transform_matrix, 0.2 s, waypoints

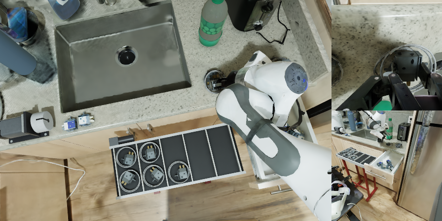R 751 29 46, 33 35 -88, -23 93 28, 36. Camera 444 181 850, 26 5 -97, -4 -100 -6
matrix: -0.915 -0.227 0.334 0.751 -0.105 0.932 0.346 0.029 -0.389 0.281 -0.877 0.046; gripper: 0.036

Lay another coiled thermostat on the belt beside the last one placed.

matrix: -0.916 -0.226 0.331 0.743 -0.106 0.934 0.342 0.028 -0.386 0.278 -0.879 0.078; gripper: 0.000
